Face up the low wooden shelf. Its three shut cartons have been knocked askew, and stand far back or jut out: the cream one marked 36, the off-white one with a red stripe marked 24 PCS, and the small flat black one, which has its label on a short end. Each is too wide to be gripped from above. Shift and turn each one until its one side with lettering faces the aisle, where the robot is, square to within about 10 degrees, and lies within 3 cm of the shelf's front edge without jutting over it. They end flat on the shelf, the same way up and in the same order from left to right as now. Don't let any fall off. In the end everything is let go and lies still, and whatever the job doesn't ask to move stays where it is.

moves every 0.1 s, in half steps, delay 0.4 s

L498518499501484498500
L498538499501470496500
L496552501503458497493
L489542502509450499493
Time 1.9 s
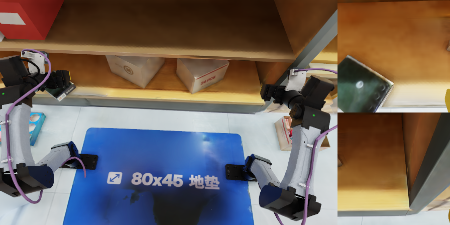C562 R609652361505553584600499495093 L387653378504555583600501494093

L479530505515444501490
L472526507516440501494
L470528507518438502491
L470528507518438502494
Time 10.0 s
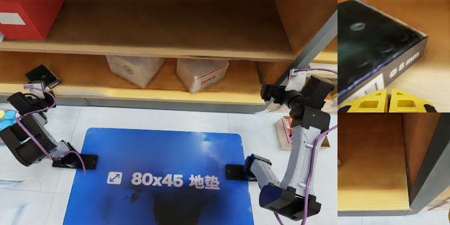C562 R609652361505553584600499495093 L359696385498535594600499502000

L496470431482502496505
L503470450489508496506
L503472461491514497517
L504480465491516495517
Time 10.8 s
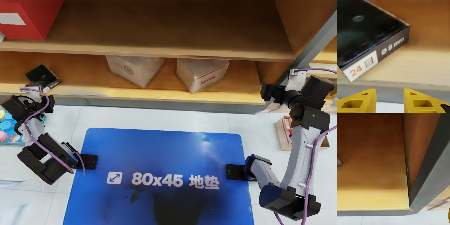C562 R609652361505553584600499495093 L361690372497545589600499504028

L501484496501516496507
L498478499503514497500
L497472503504514499500
L499472504506514500500
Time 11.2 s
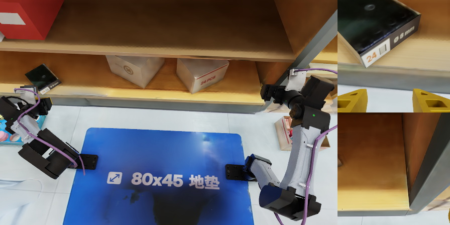C562 R609652361505553584600499495093 L358691369497551586600499503043

L501472504507512498500
L506472502510512497500
L509470503510512497500
L509468503510512497500
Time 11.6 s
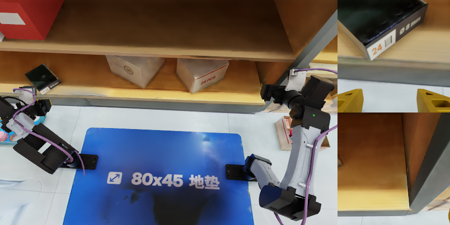C562 R609652361505553584600499495093 L355692369499554584600499502043

L511468506511512498500
L511468506511510498500
L511472504510510497500
L511480504508508496500
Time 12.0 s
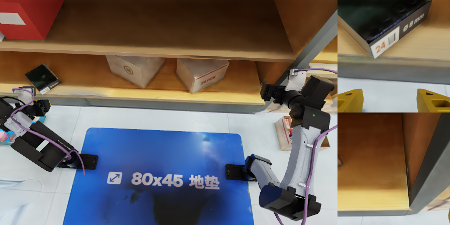C562 R609652361505553584600499495093 L355693369499555583600499502043

L509486503506506496500
L508494501503504497500
L504498499
hold
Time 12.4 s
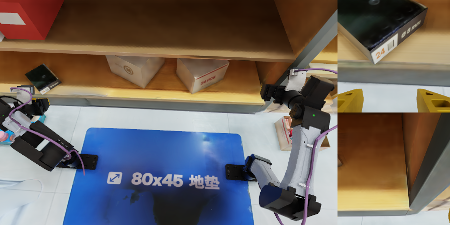C562 R609652361505553584600499495093 L355689369501552585600499499043

hold
hold
hold
L509490518502490501500
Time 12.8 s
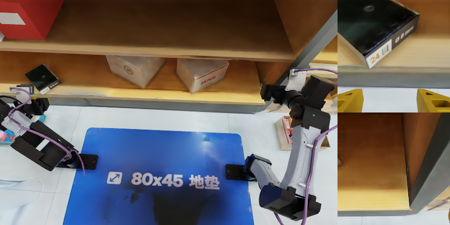C562 R609652361505553584600499495093 L356689369504551586600497497043

L522480535506482502500
L534474554508470503491
L539480564509460503491
L510496544506460500495
L497502546509450499490
L492502548510444501490
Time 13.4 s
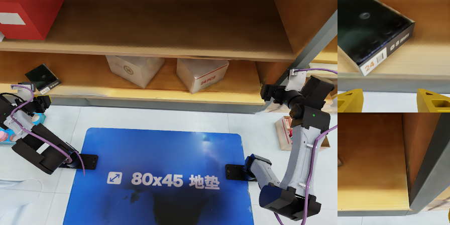C562 R609652361505553584600499495093 L361685374503549587600498497039

L514500562513444505486
L512498568515440505490
L499504570518432504487
L495508570520430505492
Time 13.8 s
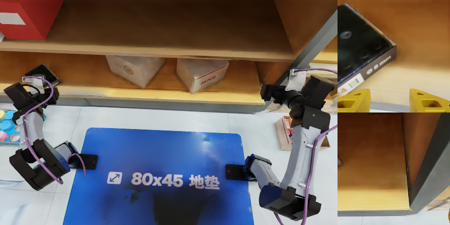C562 R609652361505553584600499495093 L369685382494549587600498508025

L479492548523440506500
L467480552527442507495
L463470563533442509495
L461480575531448509500
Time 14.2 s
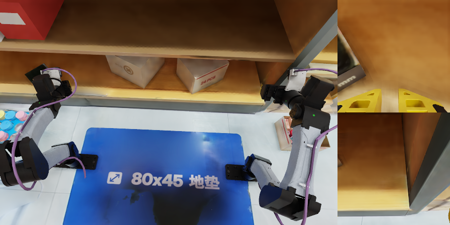C562 R609652361505553584600499495093 L379690393480550584597500523005

L460488573531452509500
L446484558532456507500
L444482551530462506500
L438486532523472506500
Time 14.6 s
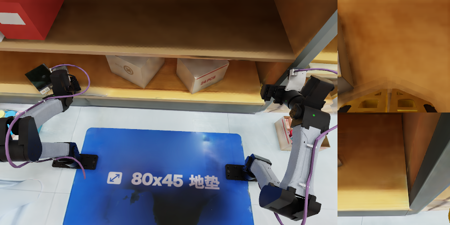C562 R609652361505553584600499495093 L378695403462548579591504541000

L430488518520478505500
L434488490516488503500
L452488473511502504500
L472492459509520503500
